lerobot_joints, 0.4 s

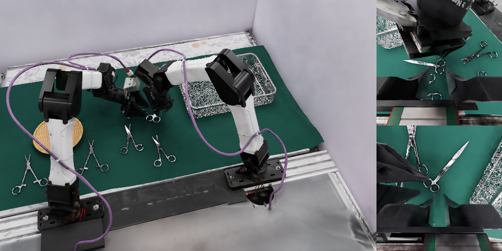R joints 42 111 78 -35 11 27, 318 -38 46, 41 9 -91, 23 -97 0, 21. L joints -22 125 82 -35 69 78, 338 13 51, -27 -90 -35, -96 29 -2, 43. Camera -510 49 1008, 60 -14 -78, -23 -97 0
{"right_j1.pos": 42.5, "right_j2.pos": 111.3, "right_j3.pos": 77.9, "right_j4.pos": -35.1, "right_j5.pos": 11.2, "right_j6.pos": 27.1, "right_grip.pos": 23, "left_j1.pos": -22.1, "left_j2.pos": 125.0, "left_j3.pos": 82.4, "left_j4.pos": -35.1, "left_j5.pos": 68.6, "left_j6.pos": 77.6, "left_grip.pos": 48}

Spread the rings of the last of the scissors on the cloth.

{"right_j1.pos": 41.9, "right_j2.pos": 114.5, "right_j3.pos": 77.1, "right_j4.pos": -31.4, "right_j5.pos": 11.0, "right_j6.pos": 26.4, "right_grip.pos": 24, "left_j1.pos": -23.6, "left_j2.pos": 127.3, "left_j3.pos": 79.3, "left_j4.pos": -28.4, "left_j5.pos": 67.6, "left_j6.pos": 74.4, "left_grip.pos": 48}
